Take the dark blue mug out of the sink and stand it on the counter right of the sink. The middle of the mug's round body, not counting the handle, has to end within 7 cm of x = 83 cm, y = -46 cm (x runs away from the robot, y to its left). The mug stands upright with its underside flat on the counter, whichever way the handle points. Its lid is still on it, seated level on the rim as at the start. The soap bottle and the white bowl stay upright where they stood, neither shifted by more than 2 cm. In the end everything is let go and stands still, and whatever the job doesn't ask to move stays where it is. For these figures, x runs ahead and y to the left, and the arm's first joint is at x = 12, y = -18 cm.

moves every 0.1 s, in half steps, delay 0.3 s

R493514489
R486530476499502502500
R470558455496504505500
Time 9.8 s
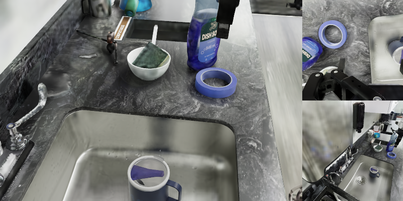C539 R534576401500599514472513405088e630469333

R464574442495506507500
R456586433495506507500
R453590430495506507500
R453592430493506508500
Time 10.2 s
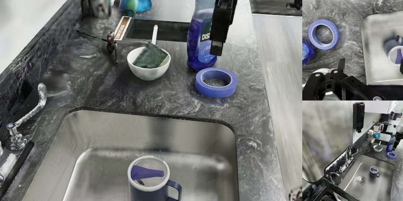C539 R531584394499599512470511405088e626470334

R454592432495506509500
R458594436495506509500
R459598436495506507500
R468596454495504507500
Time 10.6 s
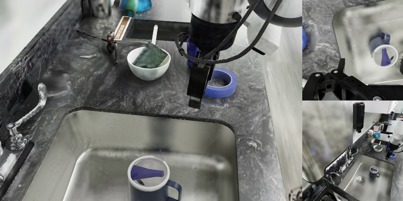C539 R521604379494600508466506406088e613471336

R473588464496504505500
R485560484
R489540494
R496514501
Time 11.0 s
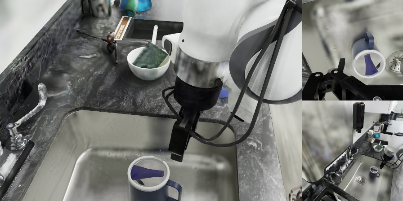C539 R514624367490599505462501407088e597477338

hold
hold
hold
hold
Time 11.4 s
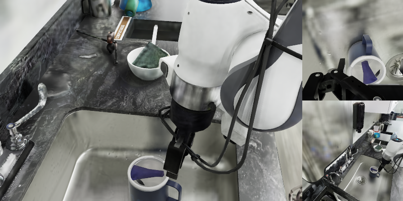C539 R513632366490599505461500408088e589481339

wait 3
R500518500500500500483
R500538500500500500483
R493572502499500502468
R489592502501500503478
R485586505502500501486
